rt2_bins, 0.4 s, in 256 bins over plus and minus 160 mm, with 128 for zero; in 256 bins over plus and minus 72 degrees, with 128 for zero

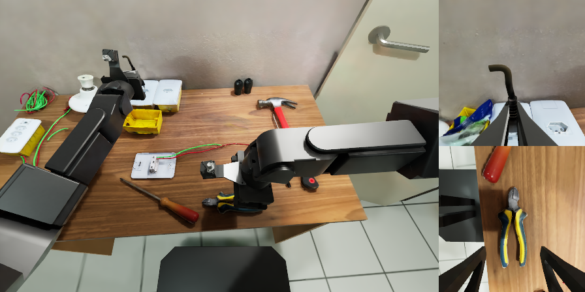R 361 -22 95, -2 28 -96, 100 1 -2, 63. L 714 277 137, 98 -4 -20, -5 -100 -1, 8. Base. Camera 215 22 525, 53 0 -85, 0 -100 0

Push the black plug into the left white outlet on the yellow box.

0 128 128 128 128 128 128 92 130 130 121 128 128 128 255 128 128 128
